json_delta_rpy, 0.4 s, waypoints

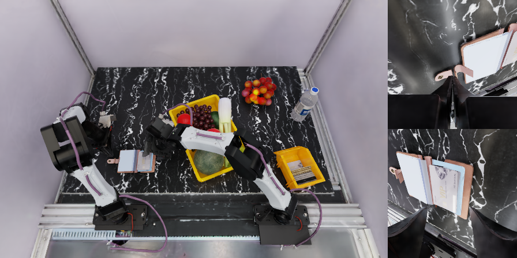R 234 201 55, 23 51 -83, 2 -85 -52, 59. L 252 383 37, -2 -36 -93, -12 -92 36, 0. Camera -172 14 963, 50 1 -86, 0 -100 -1

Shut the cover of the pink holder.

{"right": {"position": {"x": 0.5, "y": 0.8, "z": 1.6}, "rotation": {"roll": 0.2, "pitch": -0.1, "yaw": 0.0}, "grip": 0.68}, "left": {"position": {"x": 3.5, "y": 4.3, "z": 15.5}, "rotation": {"roll": -3.5, "pitch": 1.9, "yaw": 8.6}}}
